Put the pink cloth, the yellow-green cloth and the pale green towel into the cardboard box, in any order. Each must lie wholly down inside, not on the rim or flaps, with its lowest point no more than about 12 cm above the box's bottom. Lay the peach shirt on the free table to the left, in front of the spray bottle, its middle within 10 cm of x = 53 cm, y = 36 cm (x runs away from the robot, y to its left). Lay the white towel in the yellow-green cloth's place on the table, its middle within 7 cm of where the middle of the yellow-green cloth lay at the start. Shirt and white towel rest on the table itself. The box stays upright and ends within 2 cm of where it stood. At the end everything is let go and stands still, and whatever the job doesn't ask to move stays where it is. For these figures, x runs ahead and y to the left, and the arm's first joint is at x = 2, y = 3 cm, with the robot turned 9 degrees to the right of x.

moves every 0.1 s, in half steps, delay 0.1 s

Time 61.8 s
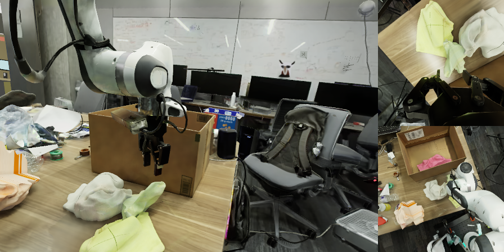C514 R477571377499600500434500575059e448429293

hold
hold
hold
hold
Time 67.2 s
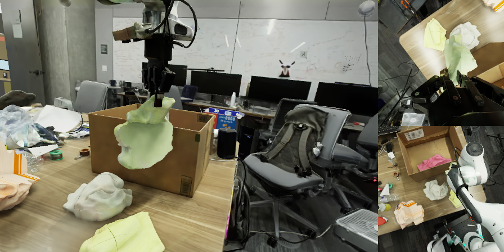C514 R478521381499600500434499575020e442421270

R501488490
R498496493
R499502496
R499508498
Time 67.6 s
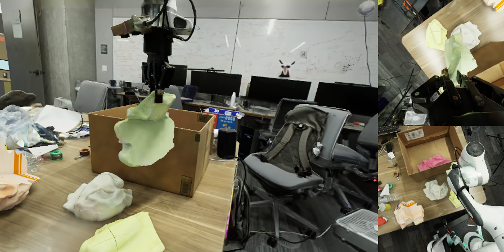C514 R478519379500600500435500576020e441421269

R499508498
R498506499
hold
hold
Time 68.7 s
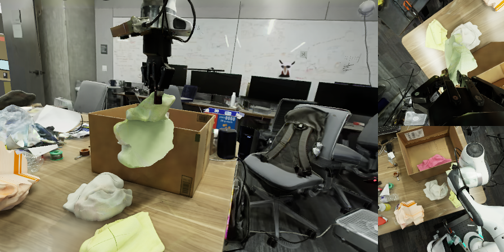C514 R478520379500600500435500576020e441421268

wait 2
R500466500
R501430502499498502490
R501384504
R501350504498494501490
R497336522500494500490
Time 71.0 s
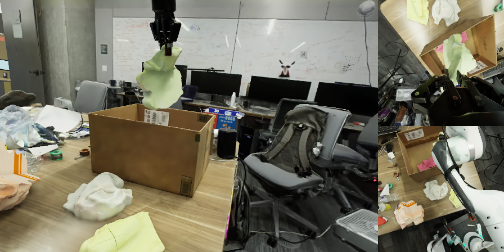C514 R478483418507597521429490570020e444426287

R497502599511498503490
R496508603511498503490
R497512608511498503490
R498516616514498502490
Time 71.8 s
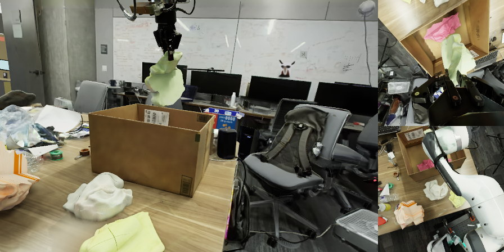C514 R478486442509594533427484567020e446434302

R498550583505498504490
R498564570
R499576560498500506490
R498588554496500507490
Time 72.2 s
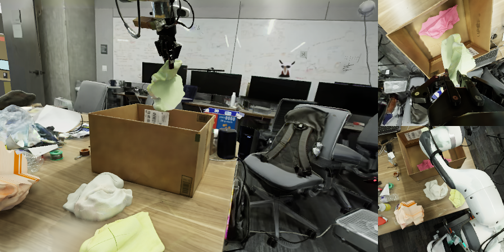C514 R478493451509593535427483566020e447440310

R501572546498500506490
R499578537496500507490
R500584527496500507490
R498594520493500508490
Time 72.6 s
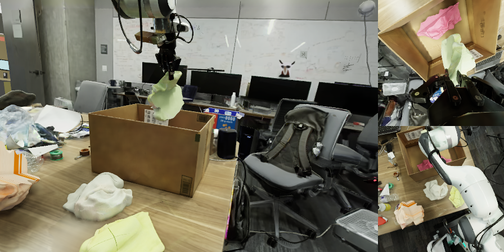C514 R478505455509594532426484566020e448445315

R499580518494500507490
R497586516493500508490
R498590514493502508490
R498600512491502508490
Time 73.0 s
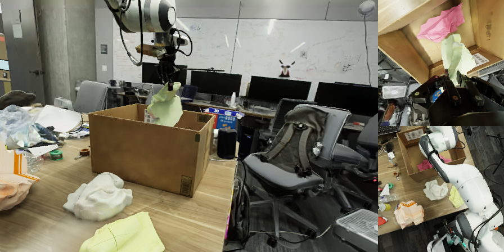C514 R478516455508595529427486566020e448448318

R498584512494502507490
R499588510494500507490
R499592510493500508490
R500602508491500508490
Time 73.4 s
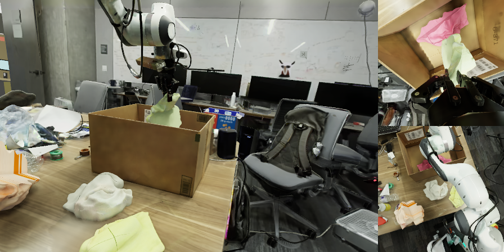C514 R478528456507597525427488567020e449452321

R502586509493502508490
R501588511493502508490
R502592513493502508490
R502598513491502508490
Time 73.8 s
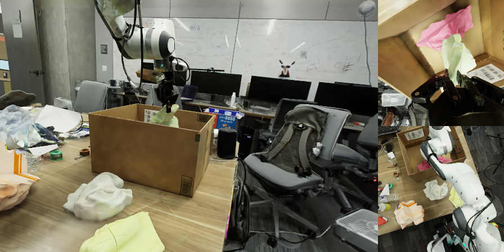C514 R477540455507598520427491567020e449457324

R504584516494502507490
R514586515494502507490
R524590511494502507490
R531590509494502507490
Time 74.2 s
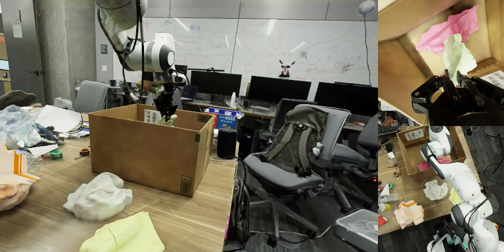C514 R477552454506598516427493568020e450463328

R549586502496502507490
R566580497496500505490
R561562498
R568556495
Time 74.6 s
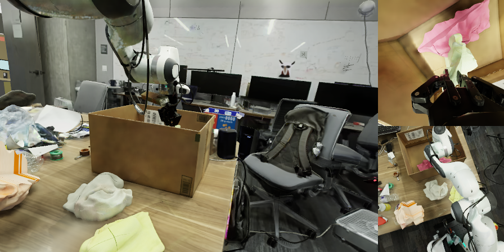C514 R483563453506599513428495569020e452468330

R573554493
R562548496
R557556496
R549560498
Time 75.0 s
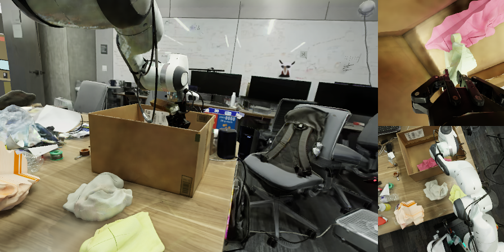C514 R493568450506599513428496569020e456472330

R535552502
R526554504
R522552504
R519552506501498504490
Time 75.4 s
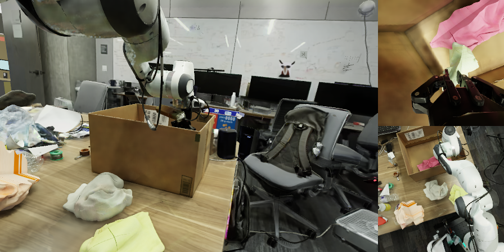C514 R498574449506599513428496569020e459475331

R515542507
R512538508
R512534508
R512534508
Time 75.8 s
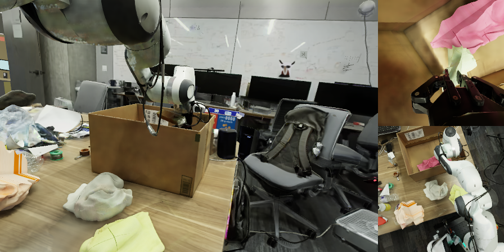C514 R500579449506599512428496570020e460477332

R513536506
R513538506
R513538504
R513534506
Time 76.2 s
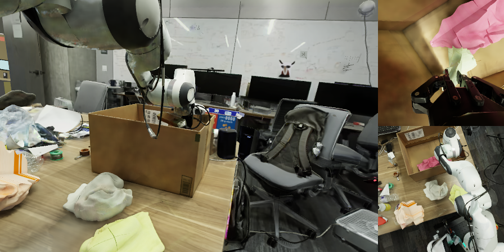C514 R500581449507599513428496570020e460479332

R511528505501498504540
R511524505501498504540
R509520505501496504539
R509520505501496504529
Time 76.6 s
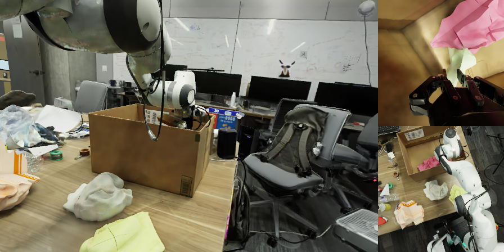C514 R500582449507599513428496570035e460480332

R509520505501498504520
R508518502501498504511
R506514502
R502506501
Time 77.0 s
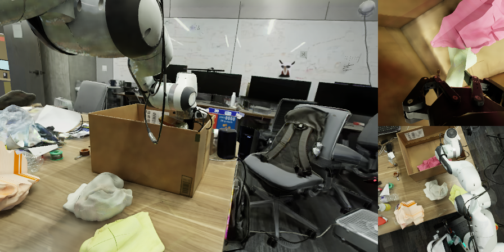C514 R502584449505599513428495569060e461482332

hold
R496496501
R494496498
R495496496
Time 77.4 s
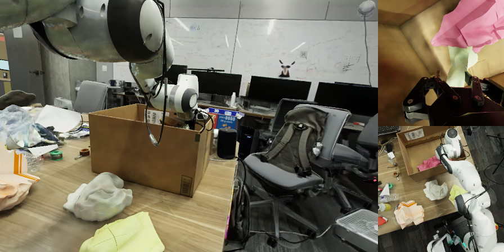C514 R502585450505599514427494568060e461483333

R495498496
R495498494
R495498496
R495498496
R497498497
R499498498
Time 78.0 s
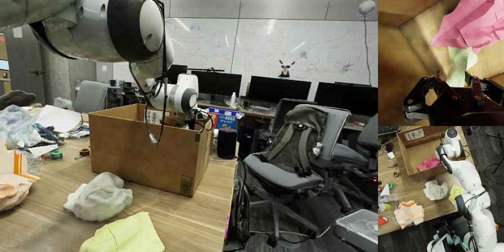C514 R502585450504599514427494568060e461483333

hold
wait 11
R501466498
R501432498
R499388496
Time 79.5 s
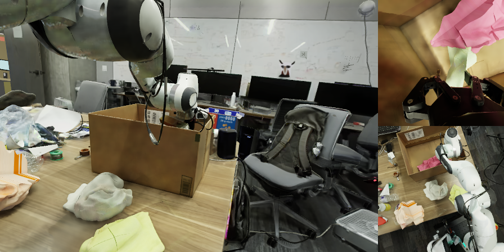C514 R502583450504599513427494568060e461482332

R498358493
R496342486
R492340479496500501500
R490348466493500502500
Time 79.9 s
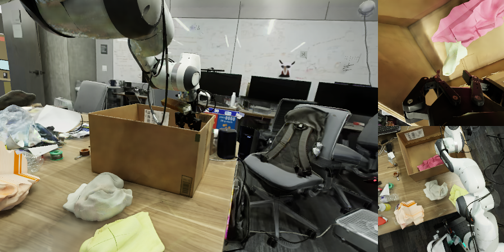C514 R502563451504599514427493568060e460473330

R486354456491500502500
R479370437489502503500
R472382419489502503500
R468418407489504501500
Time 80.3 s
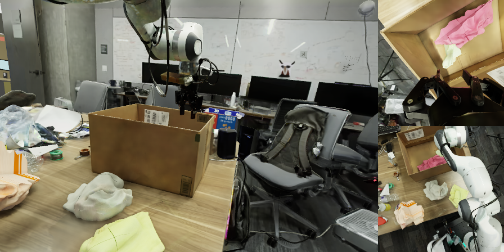C514 R500540445502599510427495569060e459461324

R464446399491504502500
R461468392492506500500
R472486414494506498500
R472496414496506499500
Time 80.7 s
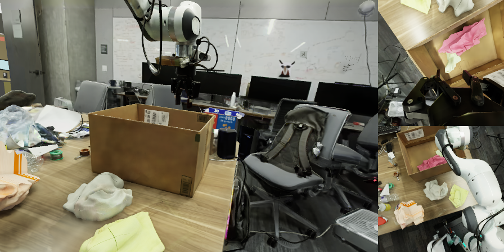C514 R495529433500600505428497569060e456448316

R472500414499506498500
R469502409501506496500
R476502428504506495500
R473498425504506495500
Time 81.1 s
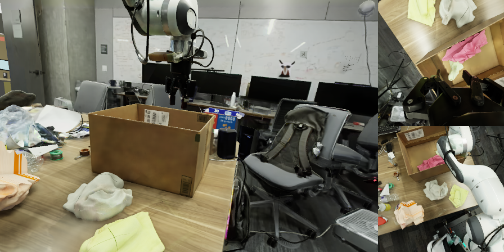C514 R490528421499600502429498571060e453439308

R472498420504506495500
R468498411504508495500
R477498430504506495500
R476498428504506495500
